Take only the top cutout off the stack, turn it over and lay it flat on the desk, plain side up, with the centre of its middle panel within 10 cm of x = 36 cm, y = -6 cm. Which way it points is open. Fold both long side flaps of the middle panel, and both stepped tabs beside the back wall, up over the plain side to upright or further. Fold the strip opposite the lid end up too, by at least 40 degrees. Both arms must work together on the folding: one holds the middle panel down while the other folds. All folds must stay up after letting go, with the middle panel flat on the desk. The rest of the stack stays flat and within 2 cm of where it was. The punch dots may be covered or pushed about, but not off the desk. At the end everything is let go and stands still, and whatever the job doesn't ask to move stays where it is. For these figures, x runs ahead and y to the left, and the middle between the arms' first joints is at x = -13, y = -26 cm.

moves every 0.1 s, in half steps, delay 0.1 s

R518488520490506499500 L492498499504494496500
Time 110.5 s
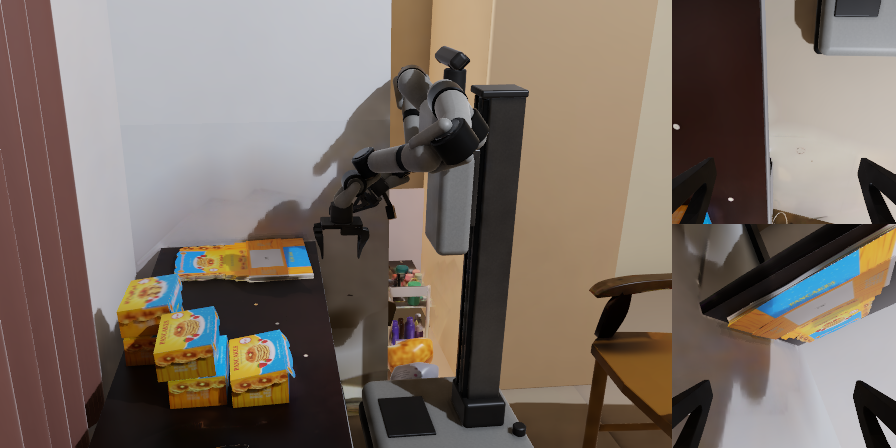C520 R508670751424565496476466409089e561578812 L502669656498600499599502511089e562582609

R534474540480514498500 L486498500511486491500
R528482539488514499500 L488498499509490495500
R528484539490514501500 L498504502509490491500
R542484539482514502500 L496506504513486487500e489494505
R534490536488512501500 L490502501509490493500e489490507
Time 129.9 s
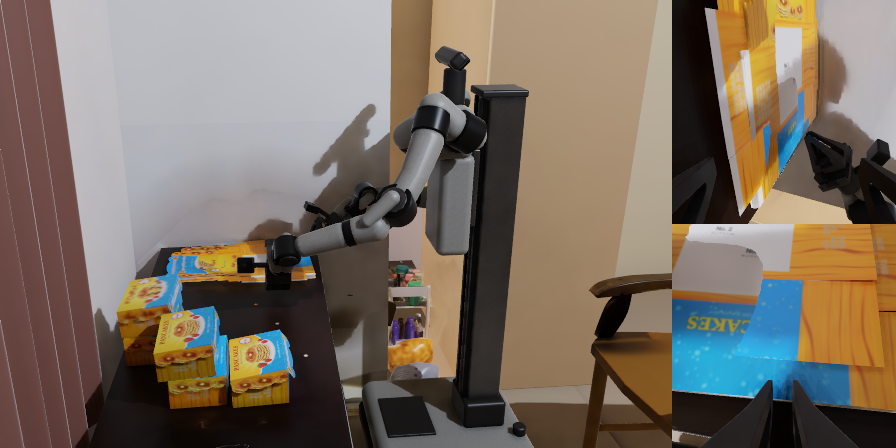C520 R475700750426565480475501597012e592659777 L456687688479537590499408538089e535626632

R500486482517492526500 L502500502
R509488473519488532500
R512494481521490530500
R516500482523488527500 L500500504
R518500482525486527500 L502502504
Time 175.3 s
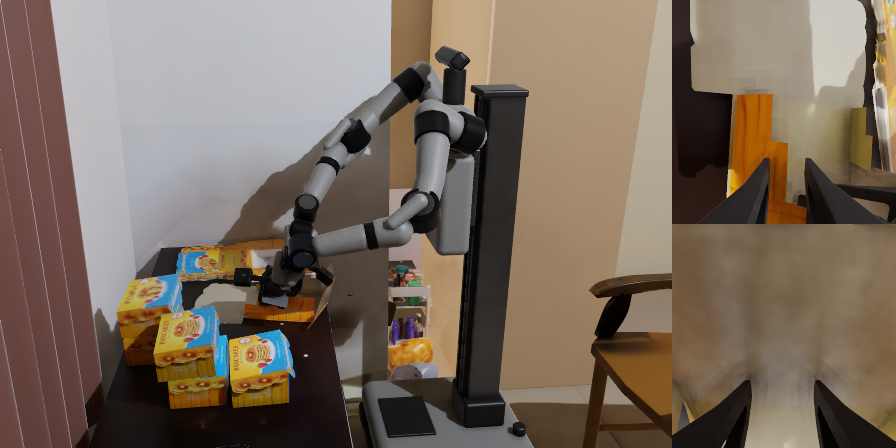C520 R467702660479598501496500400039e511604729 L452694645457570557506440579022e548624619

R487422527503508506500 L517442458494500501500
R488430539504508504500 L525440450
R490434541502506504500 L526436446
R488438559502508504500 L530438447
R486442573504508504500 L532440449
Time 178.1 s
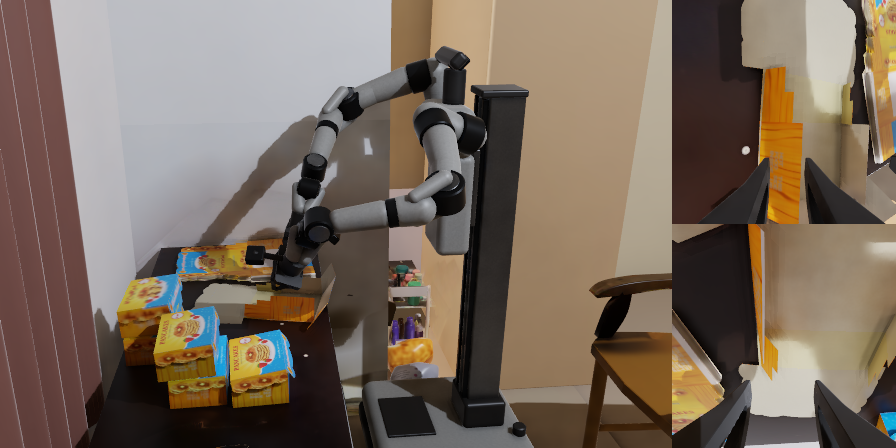C520 R470678671477597502493501400039e507586746 L462676630457573553506444583022e559610608

done
